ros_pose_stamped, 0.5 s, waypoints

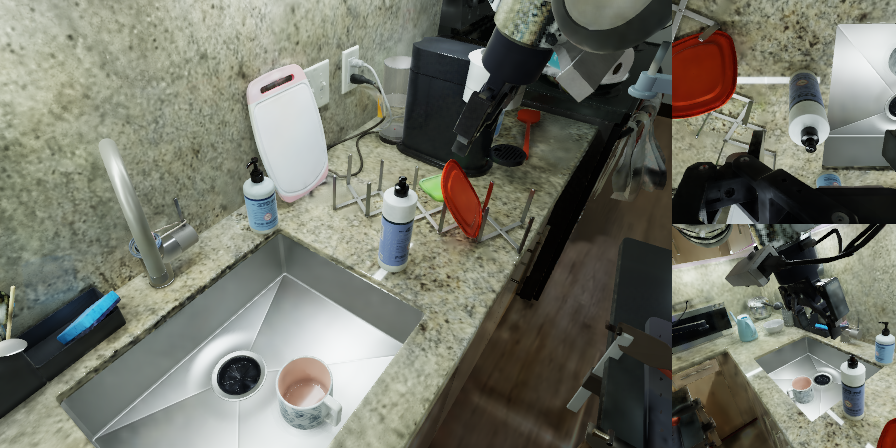R 467 -185 479, 21 -8 -97, 16 99 -5, 87. Camera 369 401 795, 37 -66 -65, -87 -49 0
pose: {position: {x: 0.4666, y: -0.1849, z: 0.4785}, orientation: {x: 0.078, y: 0.990, z: -0.033, w: 0.110}}
gripper: {position: 0.0869}

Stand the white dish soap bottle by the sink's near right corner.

pose: {position: {x: 0.5600, y: -0.1914, z: 0.3863}, orientation: {x: 0.070, y: 0.992, z: -0.009, w: 0.103}}
